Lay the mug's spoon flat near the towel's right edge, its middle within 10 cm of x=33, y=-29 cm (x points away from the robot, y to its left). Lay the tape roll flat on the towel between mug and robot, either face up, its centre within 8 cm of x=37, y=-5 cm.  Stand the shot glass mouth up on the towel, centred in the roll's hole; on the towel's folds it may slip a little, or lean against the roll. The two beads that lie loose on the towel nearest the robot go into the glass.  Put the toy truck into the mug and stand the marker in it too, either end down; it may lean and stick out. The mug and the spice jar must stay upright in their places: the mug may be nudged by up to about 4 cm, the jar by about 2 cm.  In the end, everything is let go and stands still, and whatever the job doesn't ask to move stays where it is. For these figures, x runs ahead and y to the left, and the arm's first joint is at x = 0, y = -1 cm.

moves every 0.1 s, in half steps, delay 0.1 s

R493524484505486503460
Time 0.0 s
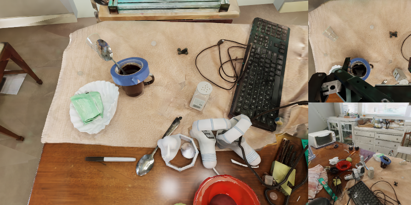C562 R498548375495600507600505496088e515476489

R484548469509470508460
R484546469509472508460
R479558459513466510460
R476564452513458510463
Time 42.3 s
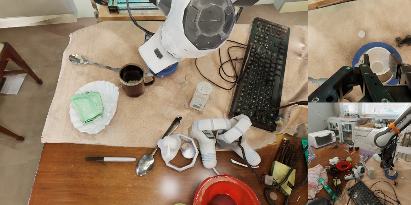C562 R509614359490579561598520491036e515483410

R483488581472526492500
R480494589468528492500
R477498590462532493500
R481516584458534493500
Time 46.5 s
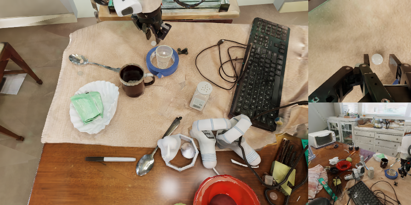C562 R501634383510598518586500449036e509472433

R499524497
R499518497
R500516496
R499514494
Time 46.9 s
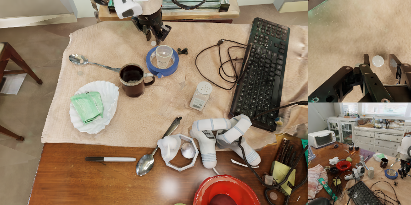C562 R501636383510598518586500449036e509473431

R499512494
R499512494
R500508493500498500463
R500506493500498500463
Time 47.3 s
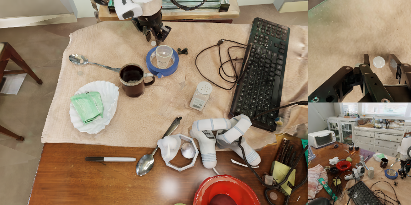C562 R501637384510598518586500450035e509473429

R501502494500500500467
R502500497500500500477
R504498498500500500482
R503498499500500500482
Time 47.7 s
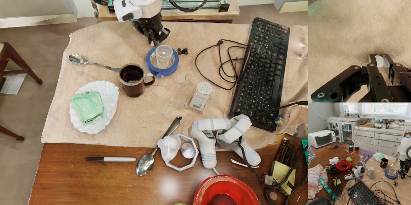C562 R501638383510598518587500450018e509474428

R502498501500500500482
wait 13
R500470500
R498444499
R500412496497502501490
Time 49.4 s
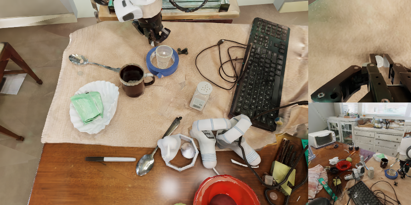C562 R501637382510598518587500450018e509473430

R500390488492504505490
R510382469484512511490
R518384452474518515490
R527416441472518518490
